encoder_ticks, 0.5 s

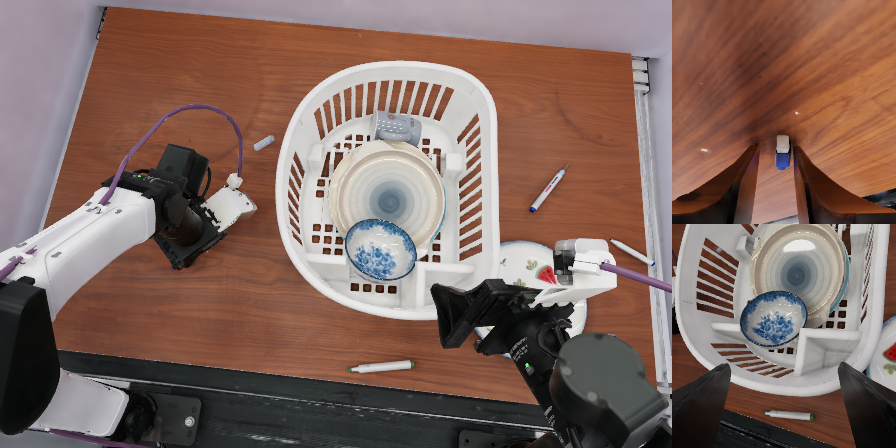R joints 37 45 49 -33 13 32, 225 -154 250, 80 34 -49, 16 -91 -37, 87. L joints -9 103 58 -44 -1 37, 267 286 15, 0 0 -100, -72 -70 0, 28. Camera 144 3 778, 26 3 -96, 11 -99 0
2473,2559,2601,1672,2195,2412,87,1946,3224,2706,1549,2040,2471,28

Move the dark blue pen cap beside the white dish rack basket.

2473,2559,2601,1672,2195,2412,87,1949,3222,2686,1555,2041,2476,0
